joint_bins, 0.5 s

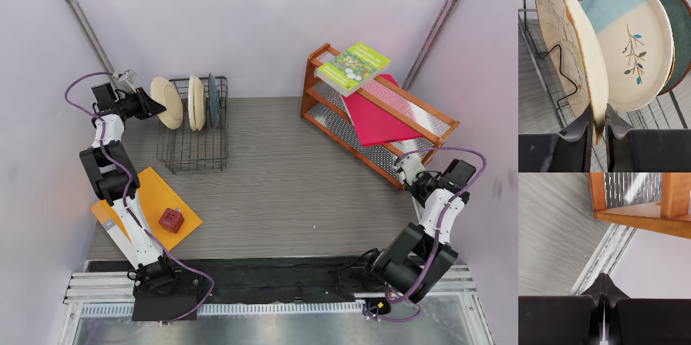R joints -42 66 44 -36 -23 -76, 235 -472 126, 62 -4 -79, 50 -75 43, 0. L joints 20 130 109 -13 54 -7, 576 370 176, 74 -59 -34, -35 -76 55, 9. Camera -194 16 980, 52 1 -85, -2 -100 -2

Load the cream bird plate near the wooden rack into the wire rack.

128 128 128 128 128 128 0 119 122 122 118 104 150 0
